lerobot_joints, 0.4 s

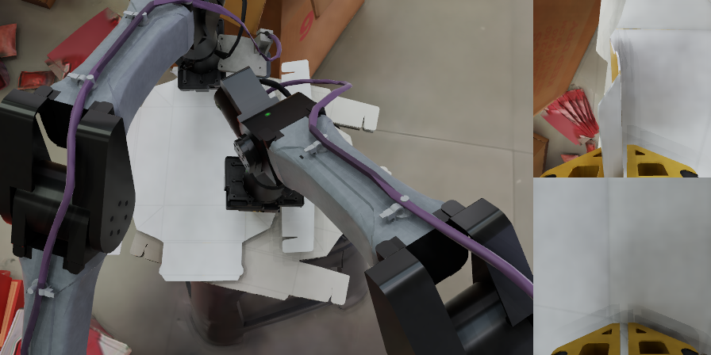R joints 37 125 91 -51 -10 30, 325 48 23, -4 19 -98, 12 -97 -19, 0. L joints -11 142 120 -55 -4 74, 528 142 30, 25 1 -97, -96 -10 -25, 3. Camera 118 7 700, 34 4 -94, 10 -99 0
{"right_j1.pos": 36.8, "right_j2.pos": 124.9, "right_j3.pos": 90.6, "right_j4.pos": -50.8, "right_j5.pos": -10.1, "right_j6.pos": 30.2, "right_grip.pos": 0, "left_j1.pos": -10.7, "left_j2.pos": 141.6, "left_j3.pos": 120.5, "left_j4.pos": -54.6, "left_j5.pos": -3.6, "left_j6.pos": 74.1, "left_grip.pos": 4}

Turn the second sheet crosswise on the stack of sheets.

{"right_j1.pos": 36.8, "right_j2.pos": 124.4, "right_j3.pos": 90.4, "right_j4.pos": -50.5, "right_j5.pos": -10.1, "right_j6.pos": 30.1, "right_grip.pos": 0, "left_j1.pos": -10.6, "left_j2.pos": 139.9, "left_j3.pos": 119.3, "left_j4.pos": -58.0, "left_j5.pos": -4.1, "left_j6.pos": 72.8, "left_grip.pos": 0}
